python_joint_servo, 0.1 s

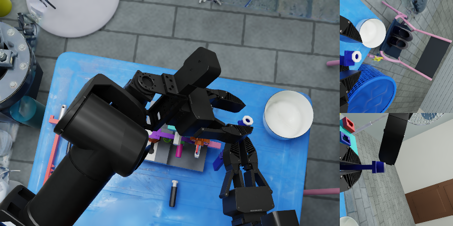R joints -5 -42 83 -93 -28 -55 -58, 306 -131 194, 99 12 -11, 8 -93 -35, 8. L joints -15 7 -37 -115 -7 69 -58, 338 -132 247, -3 -82 -57, -91 -21 35, 47. Camera 172 0 1089, 21 0 -98, 1 -100 0
right.servo_j([-0.088, -0.729, 1.457, -1.619, -0.481, -0.957, -1.016])
right.gripper.move(0.008)
left.servo_j([-0.267, 0.130, -0.641, -2.003, -0.118, 1.200, -1.010])
left.gripper.move(0.047)

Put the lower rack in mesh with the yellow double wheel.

right.gripper.move(0.000)
left.servo_j([-0.292, 0.147, -0.663, -1.981, -0.026, 1.187, -0.929])
left.gripper.move(0.046)
